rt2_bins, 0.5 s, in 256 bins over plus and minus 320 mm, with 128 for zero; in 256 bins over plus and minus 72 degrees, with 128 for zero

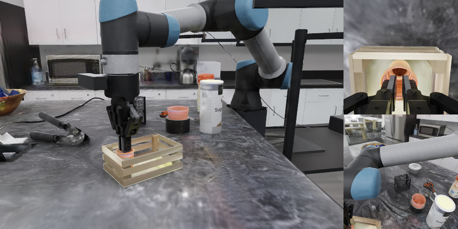R 726 446 75, 0 0 -100, 22 -98 0, 8. Camera 860 991 276, -40 -88 -24, -91 42 0

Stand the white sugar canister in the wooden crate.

0 128 128 145 128 128 128 231
